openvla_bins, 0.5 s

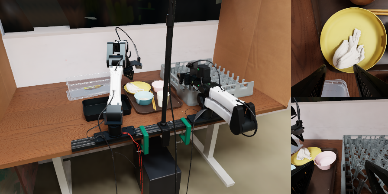R 237 -137 1296, -37 -38 84, 93 -17 33, 91. L -100 -138 1448, 26 71 66, 19 63 -75, 49. Camera 688, 0 -87 -49

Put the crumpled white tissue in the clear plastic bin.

128 128 128 128 128 128 255 140 133 131 126 133 128 136
